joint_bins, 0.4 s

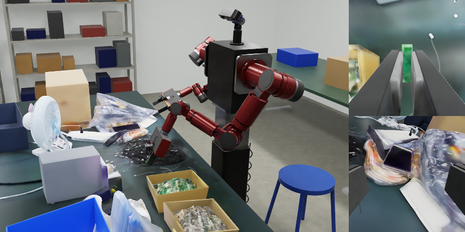R joints 52 -92 78 115 -51 -15 -153, 286 -440 136, 92 -2 -39, 10 -95 29, 78. L joints -112 -106 135 -87 12 93 -38, 521 190 101, 44 -7 -90, -12 -99 1, 7. Camera 945 1676 884, -32 -88 -34, -94 34 0

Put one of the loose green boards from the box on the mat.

128 128 128 128 128 128 128 254 143 116 159 172 182 57 89 7
